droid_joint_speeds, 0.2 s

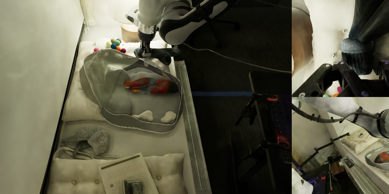R joints -24 40 7 -93 -27 144 -17, 698 -261 92, 15 -25 -96, -27 92 -28, 44. Camera 582 513 744, 8 -62 -78, -99 -13 0

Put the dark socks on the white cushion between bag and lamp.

[0.02, 0.00, -0.01, 0.01, -0.02, -0.02, 0.01, 0.25]
